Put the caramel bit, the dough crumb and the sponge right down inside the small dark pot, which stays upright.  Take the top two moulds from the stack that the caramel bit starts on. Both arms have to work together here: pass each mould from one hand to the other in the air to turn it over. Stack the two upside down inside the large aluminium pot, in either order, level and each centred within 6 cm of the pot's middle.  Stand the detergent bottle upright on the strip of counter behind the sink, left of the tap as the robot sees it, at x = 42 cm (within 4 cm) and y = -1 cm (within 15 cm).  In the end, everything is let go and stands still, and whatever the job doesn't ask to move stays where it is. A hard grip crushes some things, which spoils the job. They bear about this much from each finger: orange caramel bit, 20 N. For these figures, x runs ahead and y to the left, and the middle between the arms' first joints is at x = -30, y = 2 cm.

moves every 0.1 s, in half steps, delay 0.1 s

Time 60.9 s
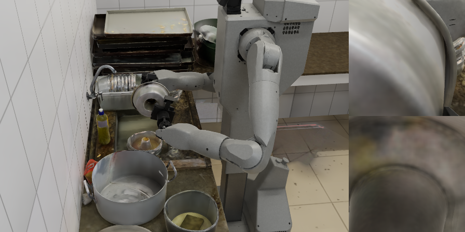C534 R471756661511500401403480489082e564782750 L485760662492500600595531508050e575743541

R479538574524504501500 L496498394486496500490
R472572567545506502500 L490502371472496498490
R485552536533502501500 L488498405477496498490
R479554513537502502500 L477490426465496499490
R473584499557504502500 L473490436449498498490
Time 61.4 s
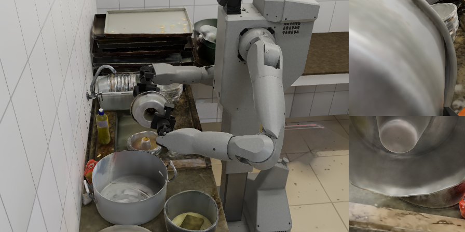C534 R466766674508522403402482487085e561779761 L485761641491516598595529504050e580729531

R467598499567506503500 L472484428438502499490
R459592511565508504500 L459476416436498500490e481448479
R462588514565506504500 L457474420438498501490e476462488
R469586509565504501500 L466482429439500500490
R483576515564506503500 L470486424439500497490
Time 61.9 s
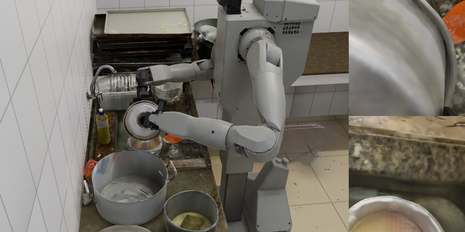C534 R460791673504572430402490484085e548773767 L479761622494566575596523487050e576718526

R492566520565506504500 L461484416439498500490
R502558524562504504500 L455486396443500501490
R503552523558504503500 L451490381446500501490
R498538520547506503500 L455502365452498501490
R492526517535504503500 L457504365456498502490
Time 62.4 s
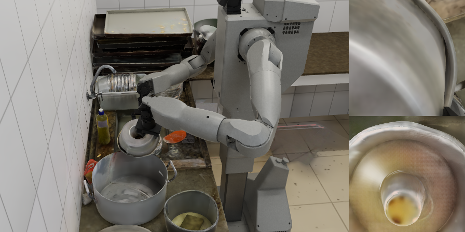C534 R462809676502598478401498484085e534767768 L473763596499595530597508476050e568713526

R492516514523502502500 L466524371460498501490
R493514510517502502500 L466538373463498501490
R497512509513502501500 L475578410475498501490
R502514507511500500500e482488502 L486610451487496499490
R499508504507500501500e484490502 L494632489
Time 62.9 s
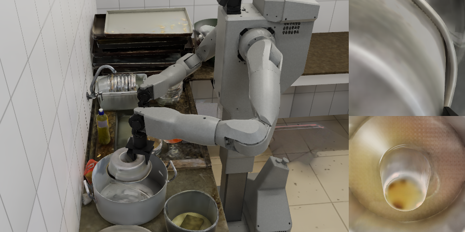C534 R462813678501600496401500486085e527764766 L465775566499600499597501476050e566713526

R494502506507500501500 L502644507
R493500507 L499620507
R494502506 L497592503
R499504504 L490558499
R500506506 L487540499e500528514
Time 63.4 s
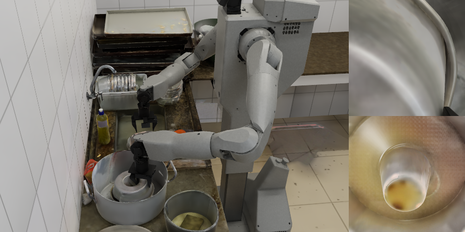C534 R462813678500600499401500486085e525762766 L467806566502600499597498475050e565723531

R499504504 L493532499e502524513
L496530502
L500524503
L496516502
L493506499
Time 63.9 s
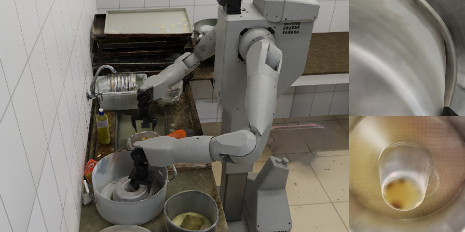C534 R461813678500600499401500486085e525762766 L467813566502600499597498475050e564727533

L490498499
L493498499
L493498499
L493498499
L493498499
L494498500
L496496499
L497498500
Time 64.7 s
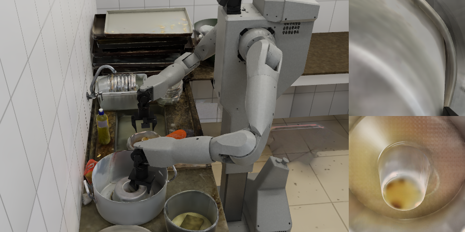C534 R461814678500600500401500486085e525762766 L466814566501600499597499475050e564728534

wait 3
R503530500 L499498499499500501533
R506560500 L499498499499500501533
R513580498 L501470499500500500529
R518584493 L503444500501500499509
R511564491 L503422497
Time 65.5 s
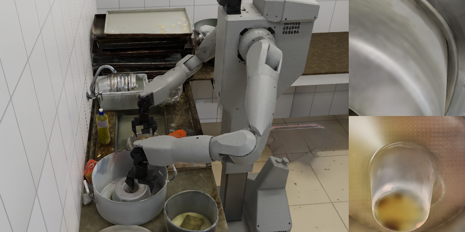C534 R461825680499600501401499486085e529765764 L466810567500600499597500475081e564727533

R507548493e529526475 L500414489
R503532494e526522478 L504414490
R504528490 L506416494
R507522490 L509418503504500501500
R503514494 L510418507507500501500
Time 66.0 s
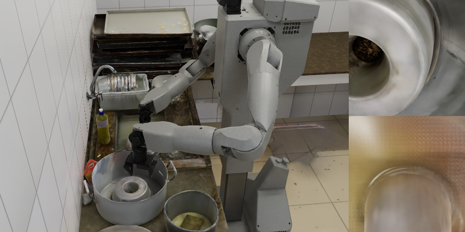C534 R462836679500600501401500486085e534770760 L465789567500600500597501475081e566719529

R501506496499500501460 L522432521518500501500
R501502496499500501460e515510490 L526446536531500502500
R503500494499500499460e515512487 L532468545537500502500
R507502493499500499460 L539486546537500499500
R507470490499500499460 L545496548538500498500
